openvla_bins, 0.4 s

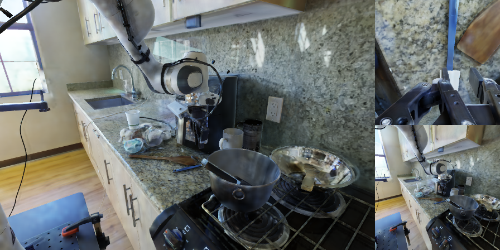R 48 76 768, 6 93 36, -35 -31 88, 32. Camera 443, -1 -94 -34

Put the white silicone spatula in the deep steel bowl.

129 141 135 129 128 128 92
